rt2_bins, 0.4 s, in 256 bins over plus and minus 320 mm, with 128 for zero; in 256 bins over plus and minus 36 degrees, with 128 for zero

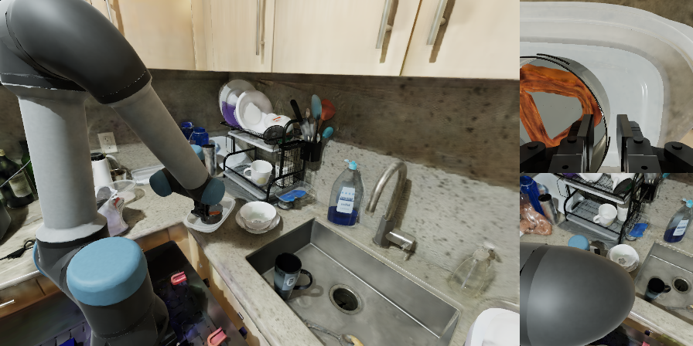R 336 264 51, 13 8 -99, -84 -52 -16, 17. Camera 3 -397 579, 63 66 -42, 73 -68 3

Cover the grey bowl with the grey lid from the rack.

0 127 127 136 128 128 128 204
